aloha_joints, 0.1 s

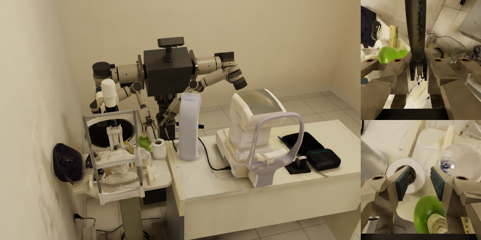R joints -161 -82 11 114 55 -100 -96, 437 -185 141, 56 15 -81, 26 -97 0, 31. L joints -45 100 23 -108 -61 28 10, 262 -86 112, 11 -66 -75, -40 66 -64, 9. Camera 1888 -385 1265, -80 20 -56, 24 97 0
[-0.792, 1.749, 0.395, -1.893, -1.070, 0.497, 0.172, 0.12, -2.804, -1.435, 0.199, 1.991, 0.956, -1.739, -1.673, 0.41]

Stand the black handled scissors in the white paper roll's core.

[-0.792, 1.749, 0.395, -1.893, -1.070, 0.497, 0.172, 0.00, -2.800, -1.435, 0.210, 1.992, 0.973, -1.736, -1.688, 0.41]
